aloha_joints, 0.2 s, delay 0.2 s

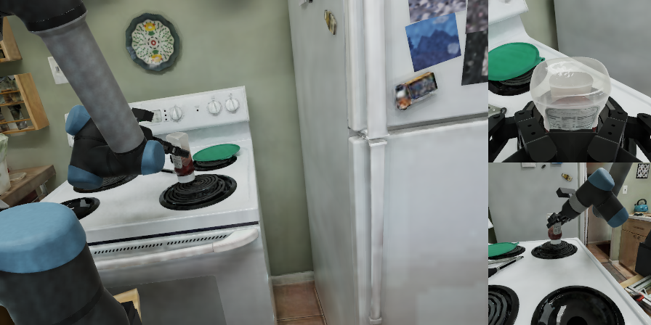R joints -195 -66 134 -205 -123 26, 523 -143 140, 46 -69 -56, -84 -55 0, 68. Camera -404 -271 420, 93 -6 -35, -12 -98 -14
[-3.405, -1.155, 2.332, -3.585, -2.154, 0.459, 0.80]

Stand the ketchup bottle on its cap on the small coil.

[-3.438, -1.125, 2.288, -3.554, -2.230, 0.520, 0.34]
